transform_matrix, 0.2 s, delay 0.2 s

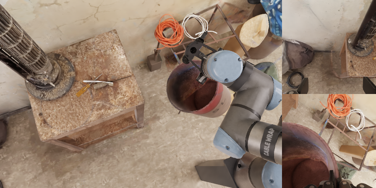R 391 -352 170, 29 -24 -93, 46 -81 35, 7. L 370 424 511, 47 1 -88, 0 -100 -1, 88. Camera 166 -10 1050, 24 -10 -97, -38 -93 0
right matrix: 0.837 0.465 0.288 0.391 0.533 -0.812 -0.239 -0.352 0.123 0.354 -0.927 0.170; gripper: 0.007
left matrix: 0.883 0.001 0.469 0.370 -0.005 -1.000 0.013 0.424 0.469 -0.014 -0.883 0.511; gripper: 0.088

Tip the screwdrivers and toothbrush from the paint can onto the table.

right matrix: 0.828 0.536 0.164 0.348 0.518 -0.843 0.144 -0.449 0.216 -0.035 -0.976 0.033; gripper: 0.000
